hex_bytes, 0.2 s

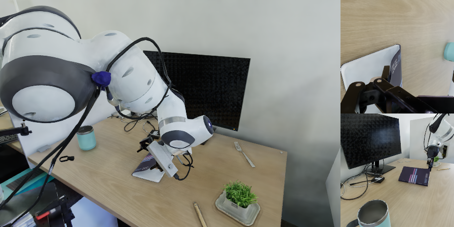R -114 516 670, -70 65 31, -58 -76 28, 88. Camera 620, 0 41 91, 100 1 0

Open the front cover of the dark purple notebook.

7F98027FE8007F97FA000
